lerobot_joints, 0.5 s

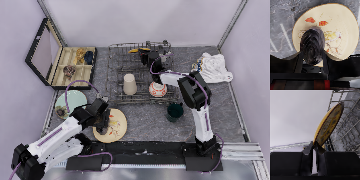R joints 31 125 81 34 19 92, 551 8 177, 96 22 -16, -16 -2 -99, 5. L joints -37 48 30 -51 -12 -25, 133 226 64, 39 -6 -92, -17 -98 -1, 47. Camera -171 9 950, 50 4 -87, 1 -100 -4
{"right_j1.pos": 30.6, "right_j2.pos": 124.7, "right_j3.pos": 81.4, "right_j4.pos": 34.1, "right_j5.pos": 18.9, "right_j6.pos": 92.4, "right_grip.pos": 6, "left_j1.pos": -37.4, "left_j2.pos": 47.9, "left_j3.pos": 30.0, "left_j4.pos": -51.0, "left_j5.pos": -11.6, "left_j6.pos": -25.2, "left_grip.pos": 55}

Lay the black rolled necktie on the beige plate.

{"right_j1.pos": 30.6, "right_j2.pos": 129.8, "right_j3.pos": 77.8, "right_j4.pos": 41.3, "right_j5.pos": 18.6, "right_j6.pos": 92.0, "right_grip.pos": 0, "left_j1.pos": -37.1, "left_j2.pos": 48.0, "left_j3.pos": 28.0, "left_j4.pos": -47.9, "left_j5.pos": -11.1, "left_j6.pos": -24.6, "left_grip.pos": 0}
